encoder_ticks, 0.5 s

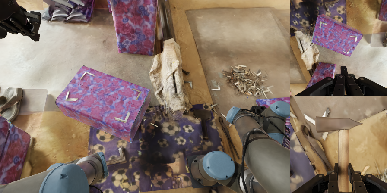R joints -123 -81 -146 -46 90 -10, 172 -614 93, -2 1 -100, -38 -92 0, 24. L joints -76 -74 -52 -126 82 -164, 320 250 734, 31 -4 -95, 6 100 -3, 0. Camera -84 -31 1069, 49 -3 -87, -7 -100 -1
649,1128,390,1520,3075,1929,24,1182,1204,1459,611,2981,178,0

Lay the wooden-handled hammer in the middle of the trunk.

993,1101,645,1296,3088,1968,0,1182,1204,1459,611,2981,178,0
